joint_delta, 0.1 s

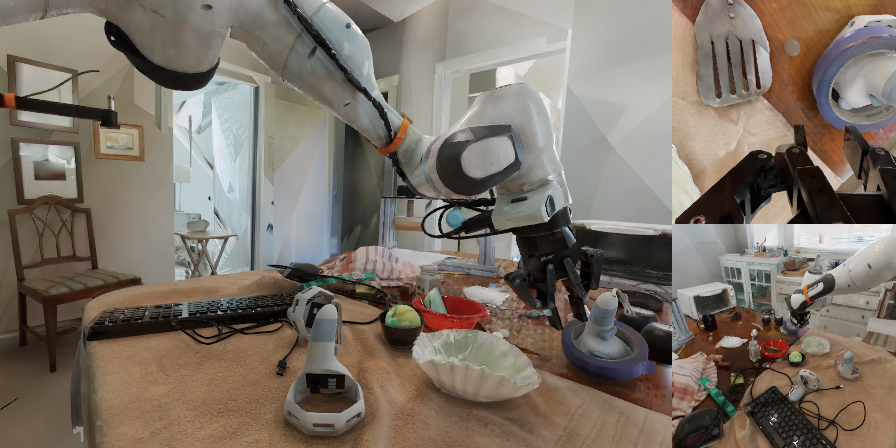R joints 15 57 -43 -83 42 145 95, 760 -256 96, 28 -23 -93, 69 -62 36, 34. Camera 172 -384 267, 67 74 -9, 74 -67 3

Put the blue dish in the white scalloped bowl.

R475550502580493460544501
